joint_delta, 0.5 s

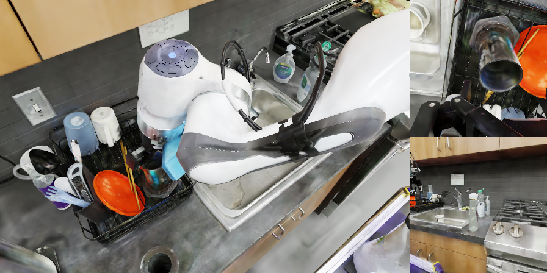R joints 28 4 12 -114 -12 134 37, 506 391 341, 28 6 -96, -18 98 1, 88. Camera 134 514 875, 51 -37 -78, -59 -81 0

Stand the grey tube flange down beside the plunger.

R499566489484451590529500
